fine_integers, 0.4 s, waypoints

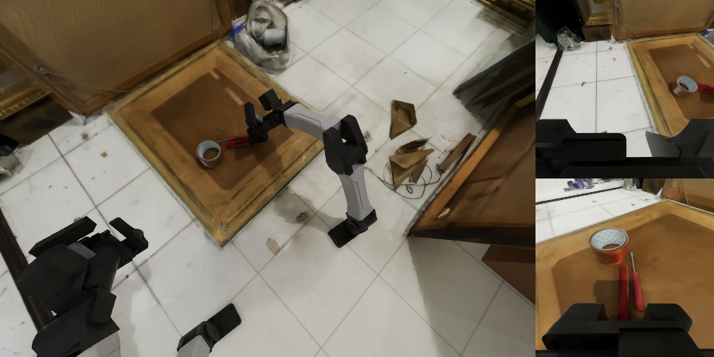R 516 -169 41, 30 74 -61, 91 -40 -4, 16. L 334 315 236, 75 1 -66, 1 -100 -1, 74. Camera 120 14 780, 28 -19 -94, -55 -84 1
51610,-16895,4124,-20500,-13089,-9868,1649,33370,31503,23613,-28535,-44,-12971,7400

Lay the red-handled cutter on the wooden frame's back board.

51669,-16744,4196,-20212,-13245,-10034,2980,33361,31497,23584,-28544,-45,-12956,7400
